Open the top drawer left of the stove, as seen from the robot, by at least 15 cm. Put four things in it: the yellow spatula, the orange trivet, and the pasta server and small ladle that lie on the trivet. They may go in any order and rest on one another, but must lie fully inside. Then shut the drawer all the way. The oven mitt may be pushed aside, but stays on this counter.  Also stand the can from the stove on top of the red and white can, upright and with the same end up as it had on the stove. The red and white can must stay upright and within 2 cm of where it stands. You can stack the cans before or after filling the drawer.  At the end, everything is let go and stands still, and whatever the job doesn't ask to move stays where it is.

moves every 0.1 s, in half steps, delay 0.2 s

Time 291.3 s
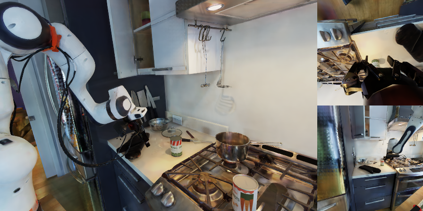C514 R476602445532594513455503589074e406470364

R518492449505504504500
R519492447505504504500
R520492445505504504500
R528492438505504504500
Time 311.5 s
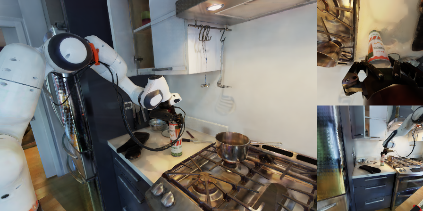C514 R518592474526590534421500561075e425485380

R496506498
R496506498
R496506498
R496506498
R496506498
R496506498
R496506498
R496506498
R496506498
R496506498
R496506498499500502514
R496506498499500502514
R496506498499500502514
R498502499500500500508
R503492499
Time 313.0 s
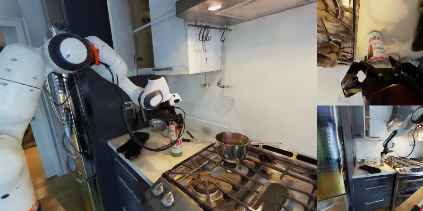C514 R517594474525591533421500561089e426485381

R503484499
R503484499
R501486498
R499488497
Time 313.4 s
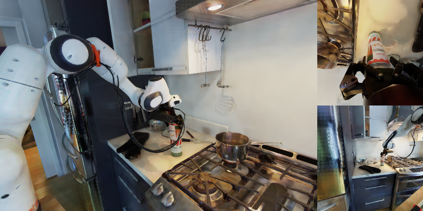C514 R518594474526591533421500561089e426485381

R499492497
R497496496
R497500496
R495502496
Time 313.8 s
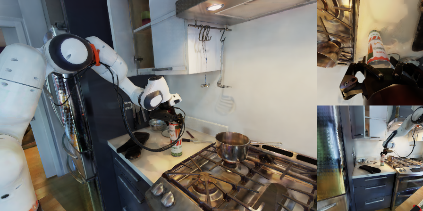C514 R518592475526590534421500561089e426485381

R495502496
R495502496
R497502496
R497502496
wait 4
R492474489
R485448481
R476424468
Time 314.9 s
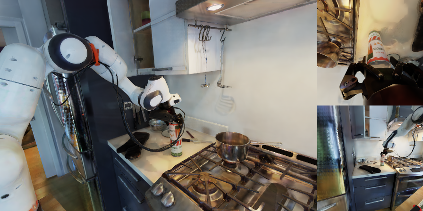C514 R518592474526590534421500561089e424484379

R467408457
R456418440
R448434430500500500500
R445454426
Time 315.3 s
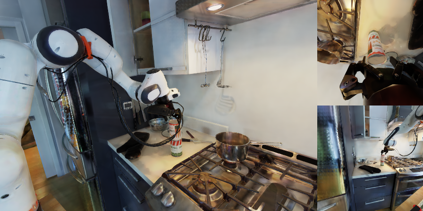C514 R515581470526590535421499561089e420479374

R440468422501498498500
R440476422
R447480427503498495500
R457480439505498494500
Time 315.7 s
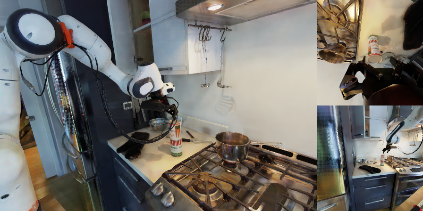C514 R506575460525590534421499561089e412472365

R465482449505500494500
R474484458505500494500
R483486467504500493500
R488486474504498493500
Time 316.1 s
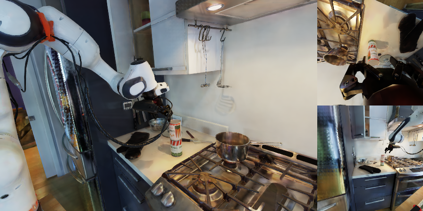C514 R499573452525590535421498561089e405468358

R494486481504498493500
R498486486504498493500
R500486487504500493500
R502488487504500493500
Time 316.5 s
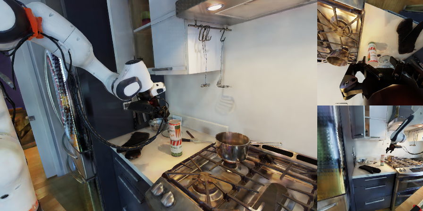C514 R496572448526590536421499561089e402467354

R502488487504500493500
R505488494504500493500
R510488498503498495500
R513490502503498495500
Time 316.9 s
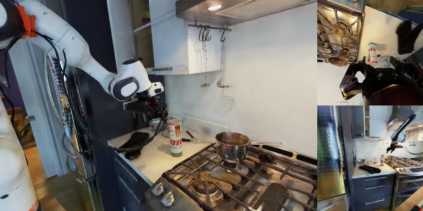C514 R494572446526589536421499561089e400466352

R513490504503498495500
R513492504
R513492504
R513492504
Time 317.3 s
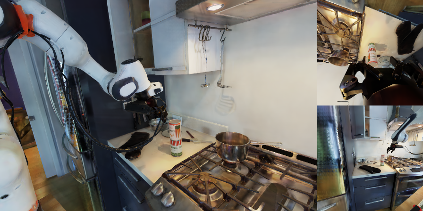C514 R494571445527589536421499561089e399466351

R510494503
R507498504
R505500504
R503500504
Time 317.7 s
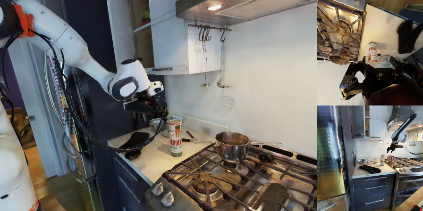C514 R496570445528588537420500560089e399466351

R501500503
R501502503
hold
hold
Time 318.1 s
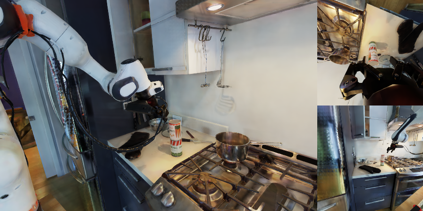C514 R496570445528588537420500560089e399466351

hold
hold
hold
hold
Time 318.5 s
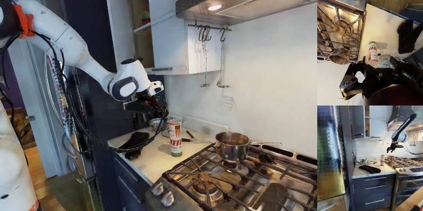C514 R496570445528588537420500560089e399466351

hold
hold
hold
hold
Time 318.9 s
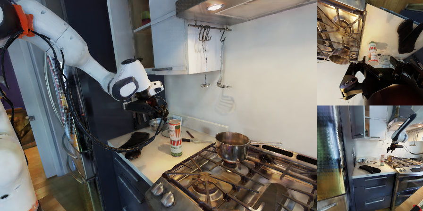C514 R496570445528588537420500561089e399466351

hold
hold
hold
hold
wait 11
done
